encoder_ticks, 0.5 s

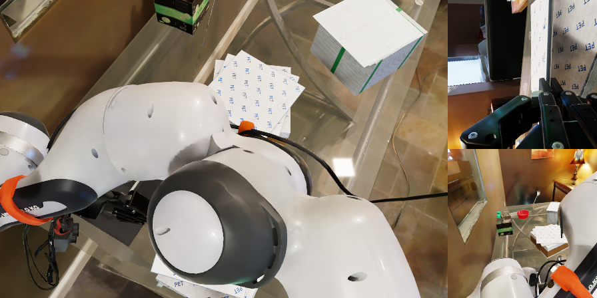R joints 18 66 47 -79 -51 50 93, 353 263 101, -25 -92 -31, 6 30 -95, 6. Camera 151 201 801, 45 -6 -89, -3 -100 6
2258,2803,2587,1146,1472,2617,3104,6

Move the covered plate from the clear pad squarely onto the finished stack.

2197,2826,2565,1150,1566,2633,3207,0
